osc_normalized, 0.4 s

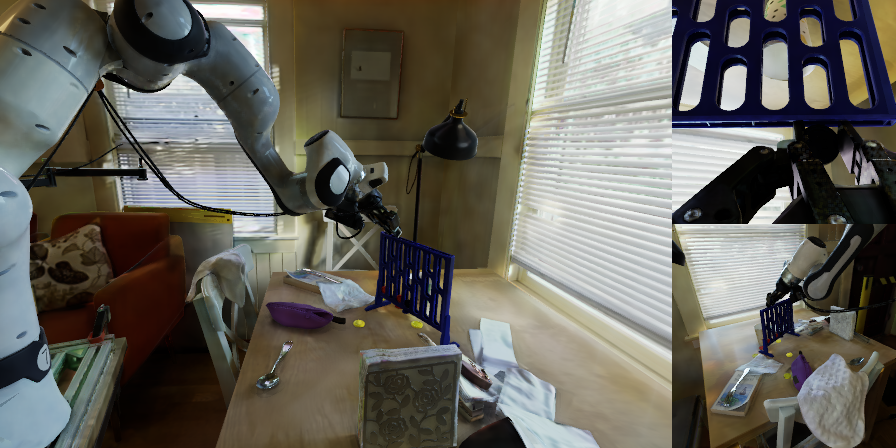R 763 232 263, 70 9 -71, -13 99 0, 29. Camera 271 -519 484, 38 90 -22, 92 -39 1

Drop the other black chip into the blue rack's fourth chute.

[-0.003, 0.003, -0.032, 0.000, 0.000, 0.000, 1.00]
